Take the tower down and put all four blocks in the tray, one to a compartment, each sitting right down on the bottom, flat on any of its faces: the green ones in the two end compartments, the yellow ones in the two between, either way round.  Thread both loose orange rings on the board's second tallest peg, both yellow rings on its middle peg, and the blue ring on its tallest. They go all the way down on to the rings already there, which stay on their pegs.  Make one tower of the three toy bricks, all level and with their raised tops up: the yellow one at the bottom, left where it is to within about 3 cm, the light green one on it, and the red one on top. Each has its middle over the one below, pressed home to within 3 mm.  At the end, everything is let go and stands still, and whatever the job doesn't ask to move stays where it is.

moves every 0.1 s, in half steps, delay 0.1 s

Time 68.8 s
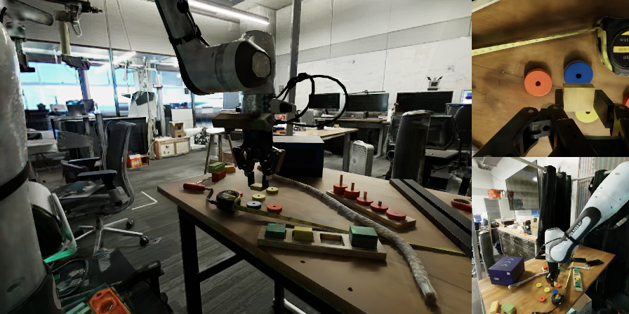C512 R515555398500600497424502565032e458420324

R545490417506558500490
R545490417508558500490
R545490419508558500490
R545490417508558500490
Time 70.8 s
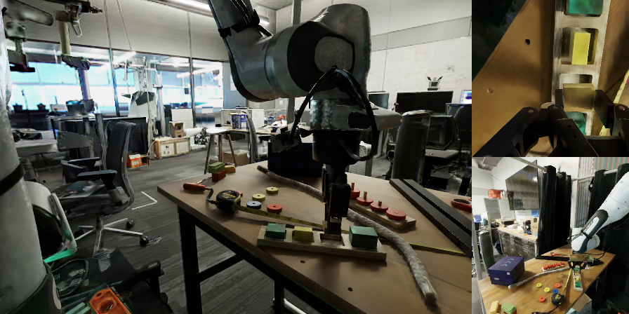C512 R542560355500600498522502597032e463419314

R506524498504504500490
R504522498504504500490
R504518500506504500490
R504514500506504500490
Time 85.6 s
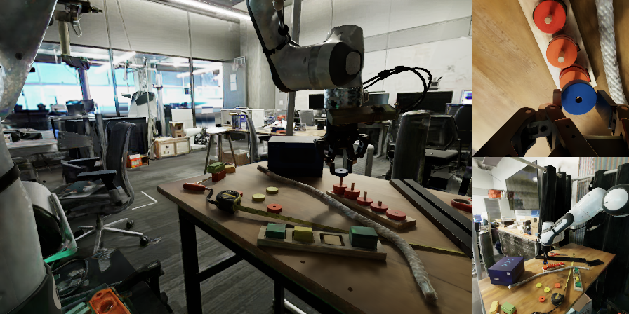C512 R571551414509599509401509506036e486438334

R504506506
R506504508
R506502508
R502502504
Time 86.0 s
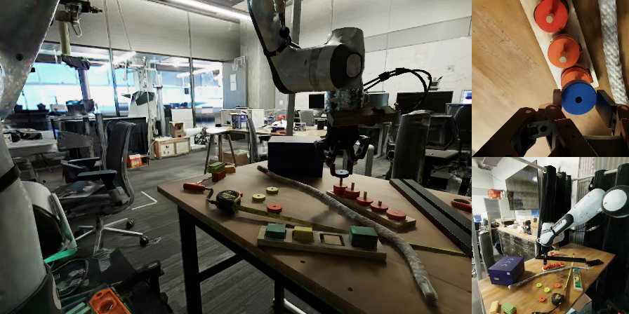C512 R571552415509599509401509506036e487438334

R498502500
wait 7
R496506498
R494512496
R496518496
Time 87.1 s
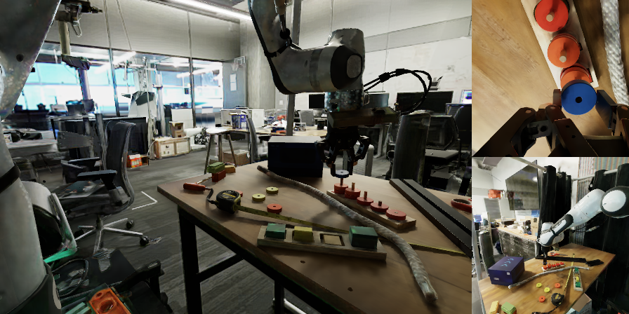C512 R571553415509599509401509506036e487439335

R498524498
R498528498
R498528498
R498526498
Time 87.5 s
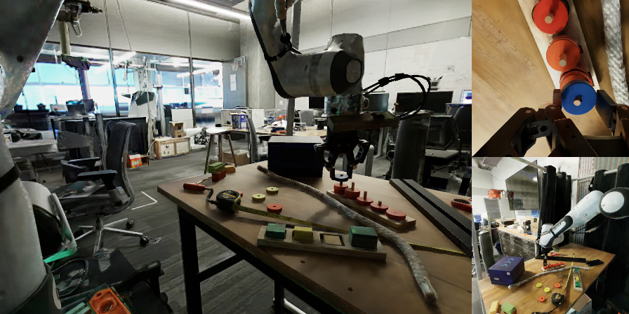C512 R571556415509599508400508505036e488440335

R498522498
R498514498500500498514
R498506498500500498512
R498502498500502500512
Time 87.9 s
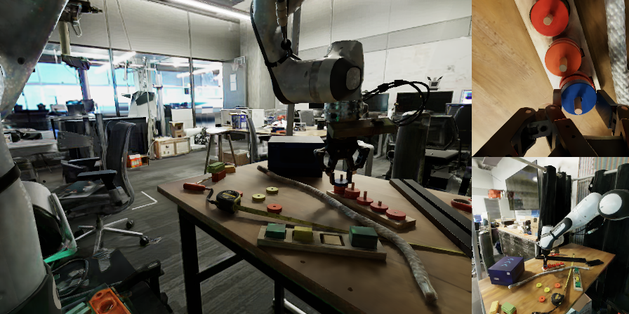C512 R571559415509599508400508505041e489441336

R498500498500502500506
hold
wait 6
R498478500
R498458500
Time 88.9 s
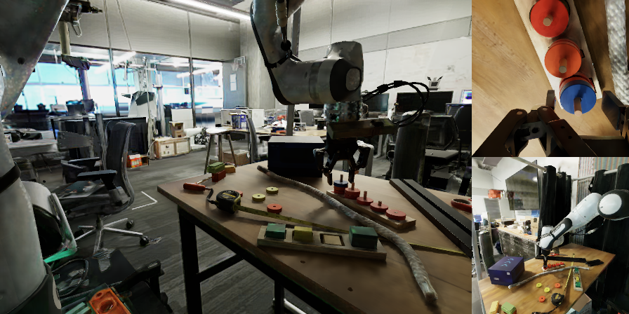C512 R571559415509599508400508505048e488441336

R469434488498500502508
R438414474496498504508
R408424461494498508506
R389438453494498508500
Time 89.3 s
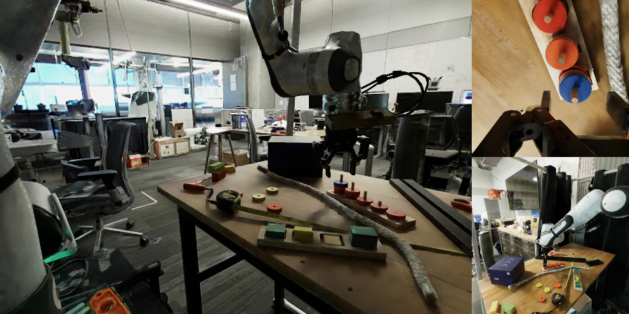C512 R568551414510599508401510504056e484436334

R381458447495498510500
R403474454494500508500
R405484454496500508500
R403488456496500508500
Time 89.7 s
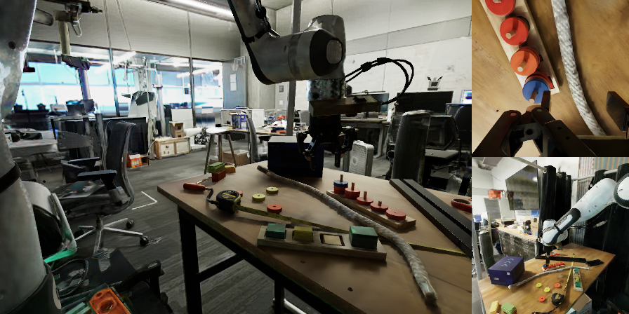C512 R556547409508600505400508503056e476429329

R395490454496498508500
R416488465498498506500
R414492465
R412498465500500504500
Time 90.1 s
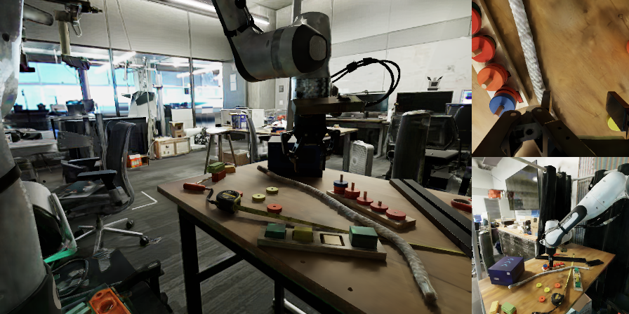C512 R544547403505600503400505502056e470424325

R404506462500500506500
R420504469
R424516471500500504500
R428530472498500504500
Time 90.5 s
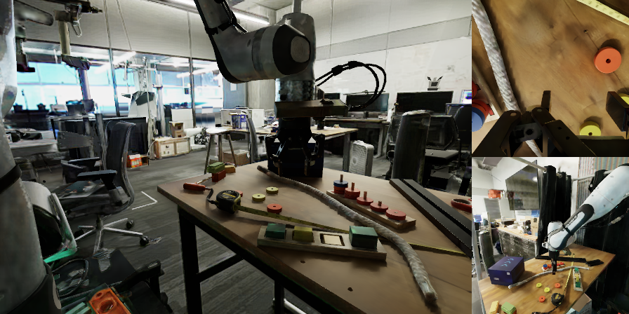C512 R533549399503600502400503501056e465422323

R424542473
R441532480
R459536486500498502500
R476536493500498502500
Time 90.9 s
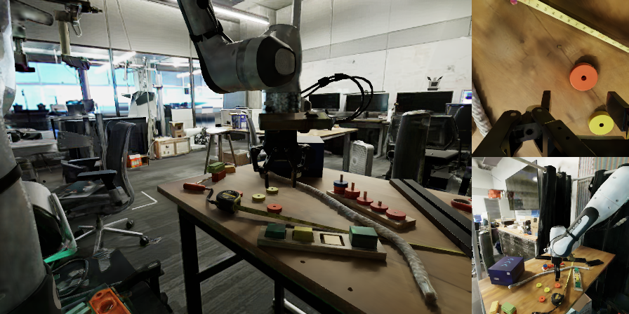C512 R525556395501600501400501500056e463421322

R484538497498498504500
R488540501
R492532504
R496530506
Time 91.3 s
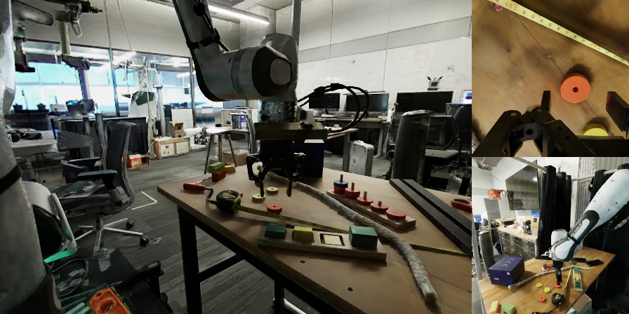C512 R523561394500600500400500500056e464422323

R498528508
R500526506
R500526506
R500526506
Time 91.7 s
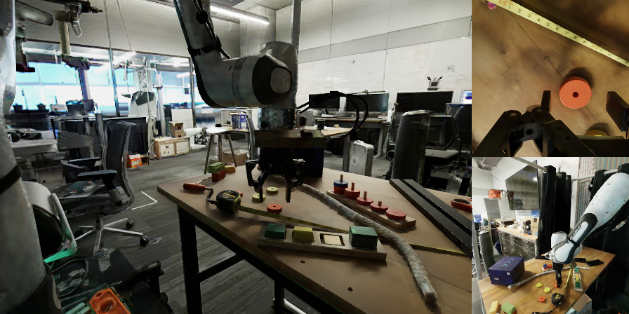C512 R522564394499600500400499500056e466423325

R500522506
R500520504
R502518504
R502514504
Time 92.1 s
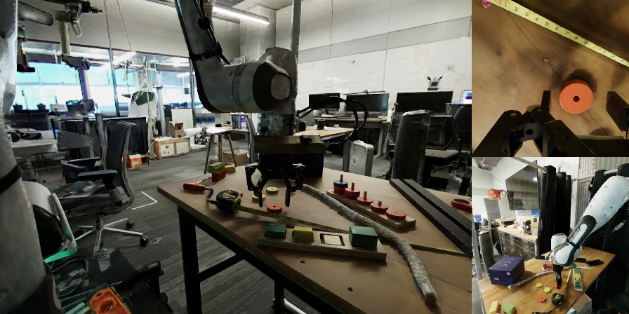C512 R522566394499600500400499500056e468424326

R502510504
R502506504
R502504504
R502504506
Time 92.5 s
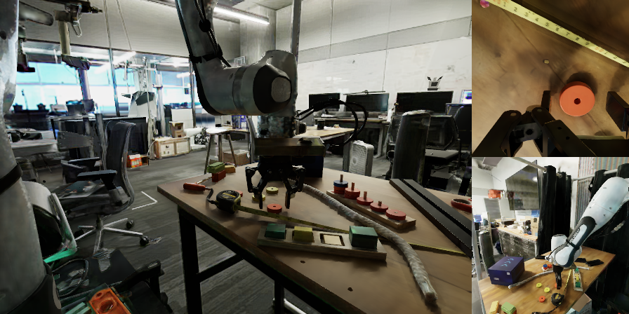C512 R522567394499600500400499500056e468424326

R502504504
R502502504
R502500504
R502500504
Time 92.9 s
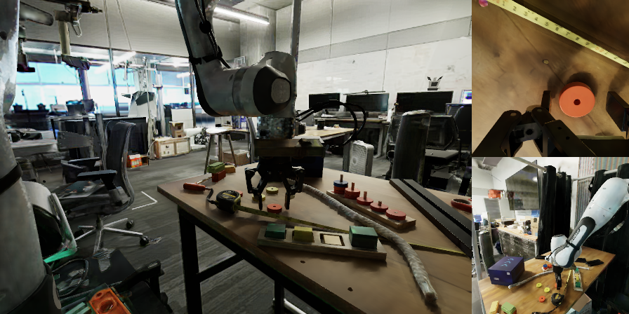C512 R522568394500600500400500500056e468424326

R502498504
hold
hold
hold
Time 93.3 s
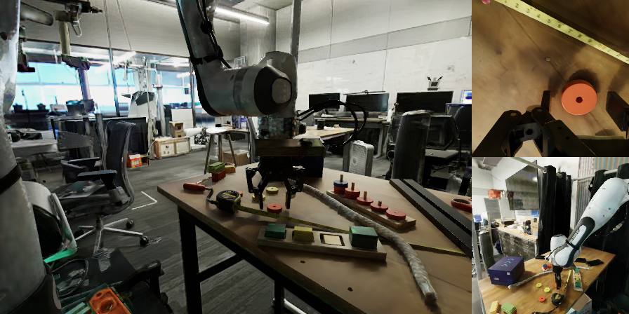C512 R523568395500600500400500500056e469424327

hold
hold
R498500498500500500460
R498500498500500500460
R498500498500500500460
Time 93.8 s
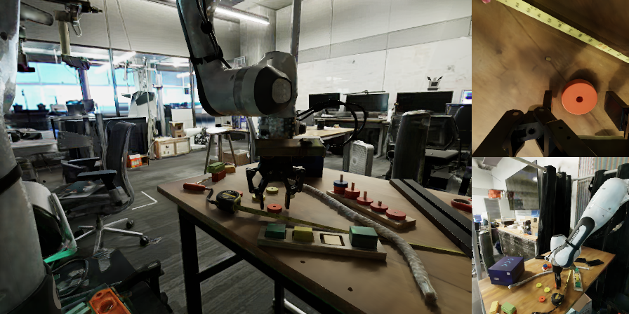C512 R523568395500600500400500500044e469424327

R498500498500500500460
R498500498500500500464
R498500498500500500465
R498500498500500500465
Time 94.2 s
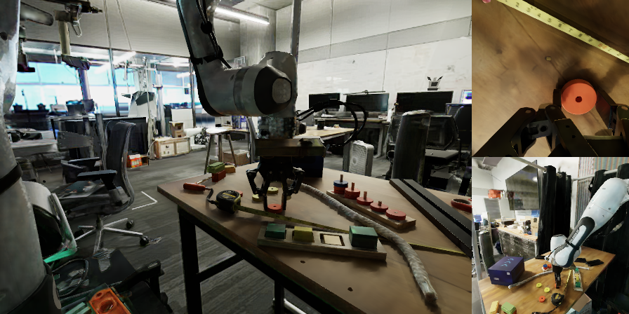C512 R523568395500600500400500500036e468424326

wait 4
R498482498
R498464498
R510428499500492498490
R520394501500486496490
R555380507502480494490
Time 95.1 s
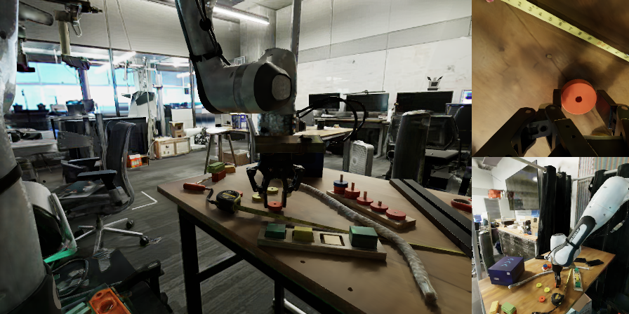C512 R524563396501600500400501498036e467423325

R585380511504478494490
R601410512504478496490
R607444512502480500490
R603470512502480500490
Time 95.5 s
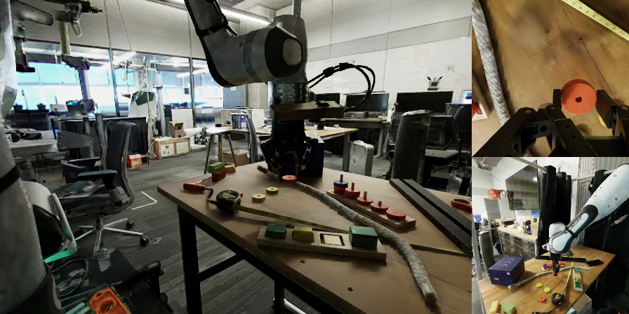C512 R536548398506600502401506490036e464421322

R605490518500480502490
R607500522500480500490
R610504523500480500490
R612506523502480500490
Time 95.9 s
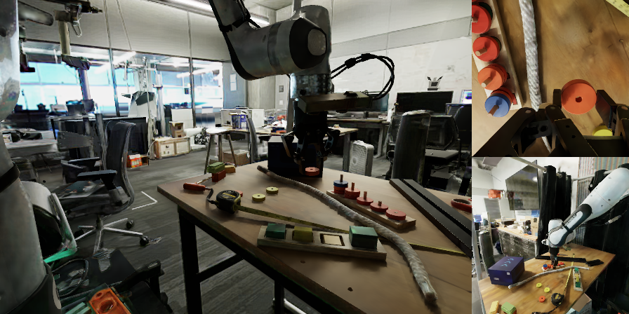C512 R549546400508600503402508483036e470424324

R612508523502480500490
R605508520502480500490
R595510518500480500490
R581512517500480500490
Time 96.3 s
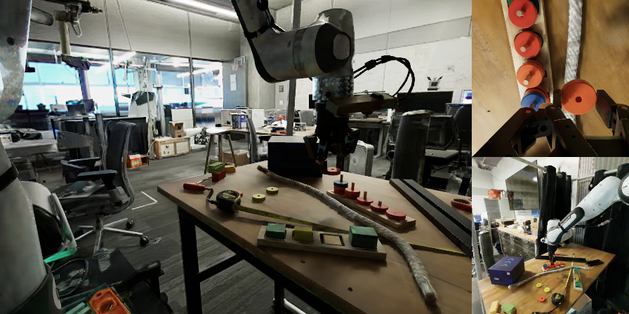C512 R563547402509599505403510477036e478429327

R569512516500482500490
R559510512502484500490
R545506507500488500490
R532508504500488500490
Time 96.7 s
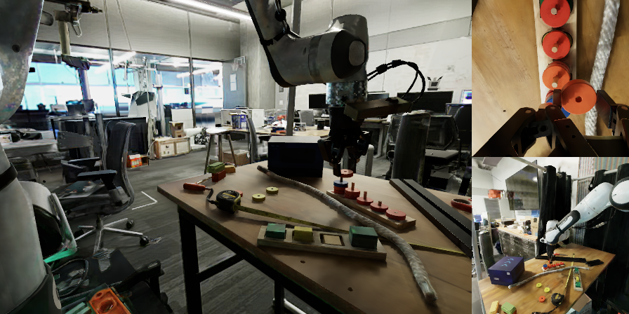C512 R570549404510599506405511472036e483433329

R524510503500488500490
R520512501502488500490
R520514501502488500490
R522514503502490500490
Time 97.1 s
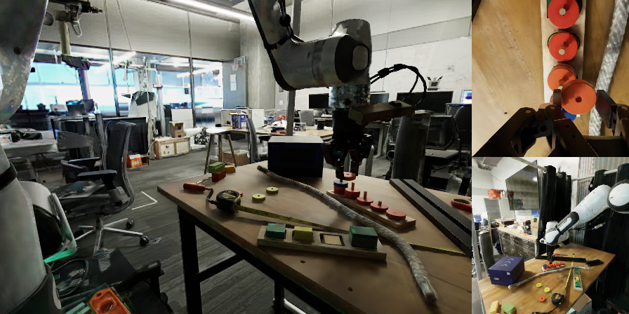C512 R571552404509599506405510469036e485434329

R522512505504492498490
R522512505504492498490
R522506505504492498490
R520502503504492498490
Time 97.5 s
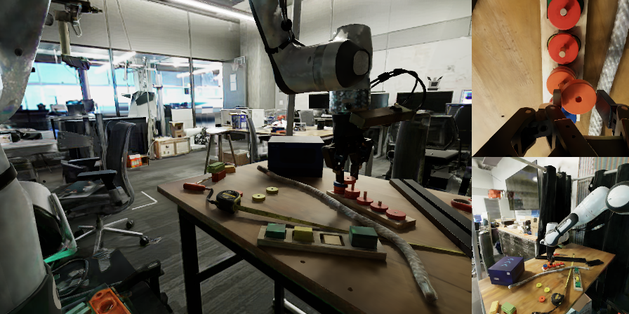C512 R571554404509599506406510468036e486435330

R520498505504494498490
R520496505504494498490
R520496505504494498490
R520496505504494498490
R518498503504494498490
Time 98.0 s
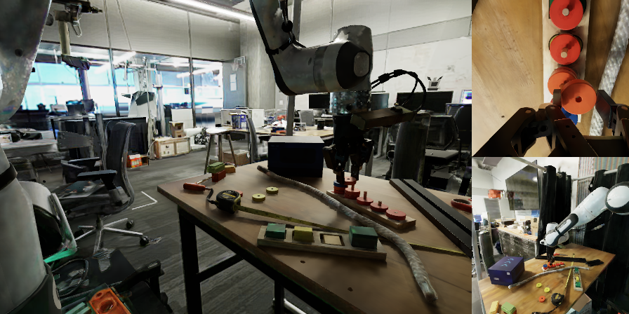C512 R572554404509599506406511467036e486436330

R512500503
R504502504
R498500504
R496500504
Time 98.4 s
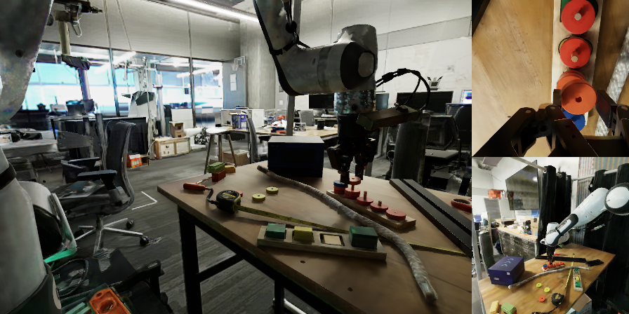C512 R574554404510599507407512465036e487436330

R496498502
hold
hold
hold
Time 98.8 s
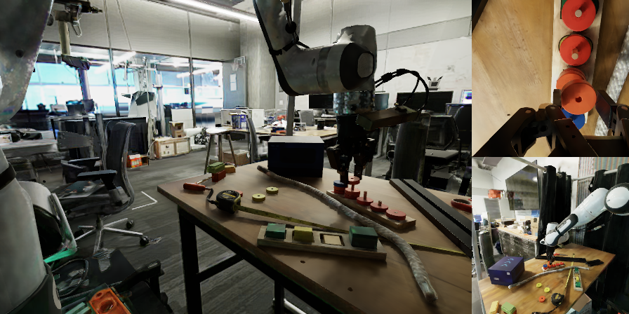C512 R574554404510599508407512465036e487436330

R498504500
R498508500
R504510504
R508508508
R508506508
R511504509
R511504509
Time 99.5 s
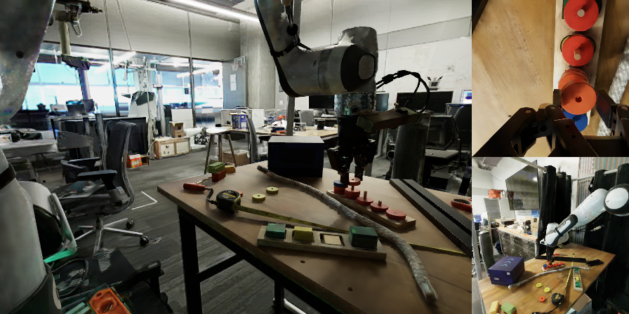C512 R575555405510599508407512466036e488437330

R504504506
R498506500
R496504500
R496504500
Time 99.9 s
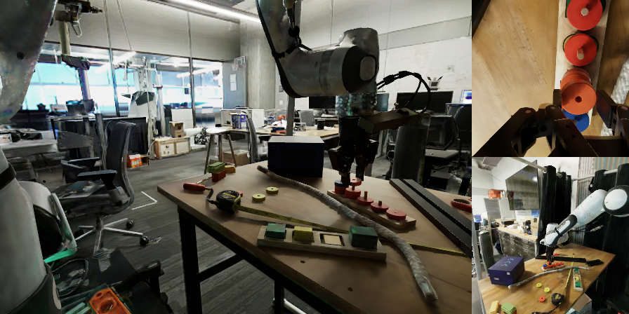C512 R575555406510599508407512466036e489438330

R498502500
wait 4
R496506498
R494512496
R494520496
R496526498
R498522498498500500514
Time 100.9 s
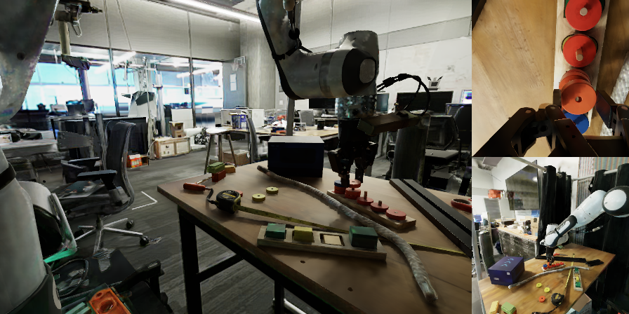C512 R575557405509599508407511466036e489438331

R498514498498500500512
R500506498498500498512
R502500500500500498506
hold
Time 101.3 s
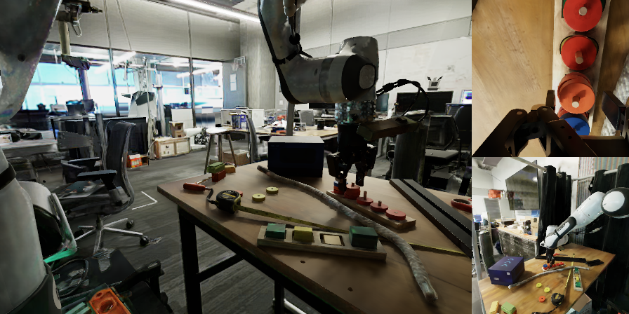C512 R574559405508599508407511466048e490439331

hold
hold
hold
hold
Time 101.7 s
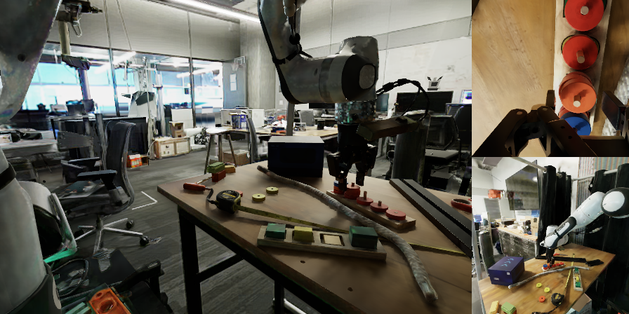C512 R575559406509599508407511466048e490439331

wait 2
R498480498
R496460498
R470446502498504500508
R442438505496506502508
R422442505494508506506
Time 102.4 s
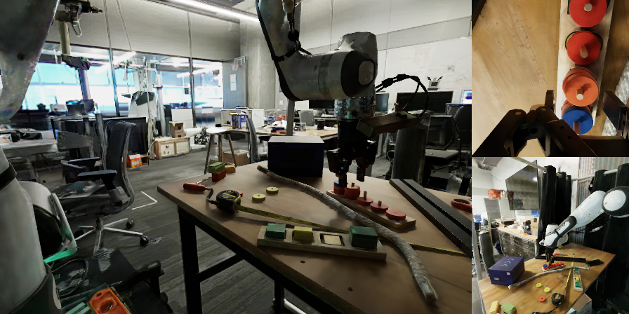C512 R574555407511599509407513465056e488437331

R398456504494510508500
R388468503494510508500
R380478501494512508500
R403484494494510508500
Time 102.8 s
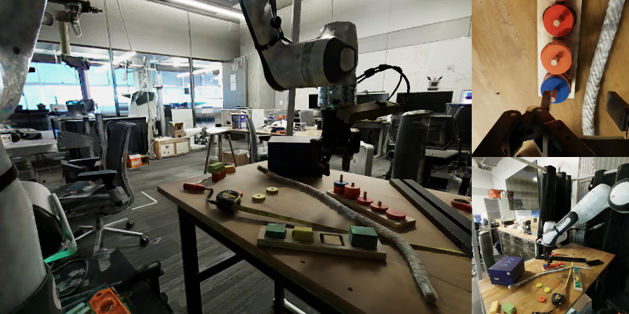C512 R562550411509599507406511467056e482433331

R405486494494510506500
R403488494496512506500
R394490496496512506500
R412490495496510506500
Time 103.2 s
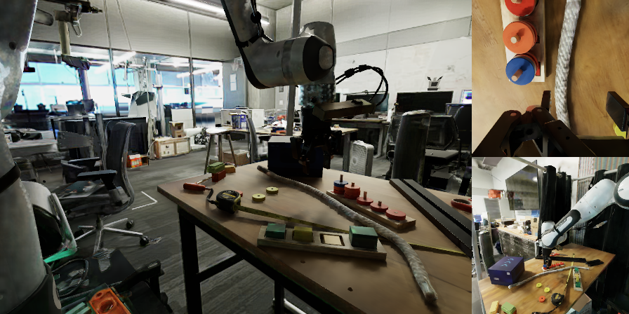C512 R550550413508600505405509469056e476429330

R408488498496510506500
R406488498498512506500
R396490500496512506500
R414490497498510504500
